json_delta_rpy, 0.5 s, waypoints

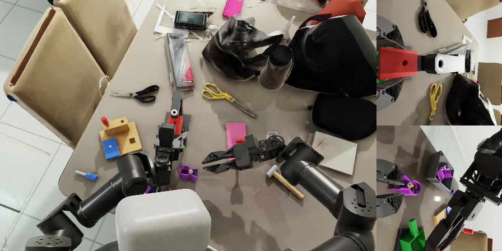R 388 -101 77, -15 89 -42, 99 17 1, 14. L 525 22 96, 86 -7 -50, -8 -100 0, 52. Camera 32 -48 1164, 42 2 -91, 7 -100 1

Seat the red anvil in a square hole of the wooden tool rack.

{"right": {"position": {"x": 0.1, "y": -0.2, "z": 0.1}, "rotation": {"roll": -0.1, "pitch": 0.0, "yaw": 0.0}, "grip": 0.14}, "left": {"position": {"x": -23.2, "y": 33.4, "z": 44.3}, "rotation": {"roll": 0.0, "pitch": -0.2, "yaw": 6.6}, "grip": 0.12}}
